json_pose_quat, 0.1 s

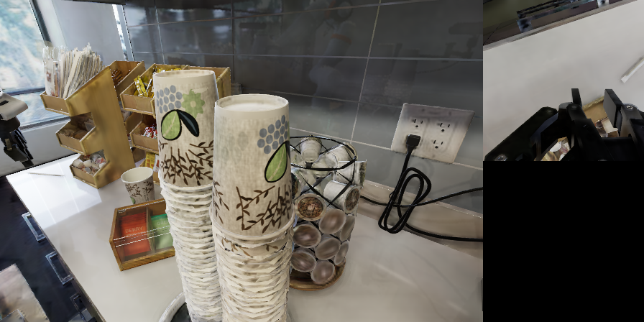R 361 -285 142, 20 -15 -97, 92 -31 24, 30. Camera -556 -168 456, 54 -71 -46, -80 -60 -2
{"arm": {"position": [0.361, -0.285, 0.142], "rotation": [0.121, 0.809, 0.574, 0.039], "gripper": 0.030}}

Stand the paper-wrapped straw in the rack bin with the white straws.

{"arm": {"position": [0.396, -0.304, 0.120], "rotation": [0.065, 0.867, 0.494, -0.001]}}
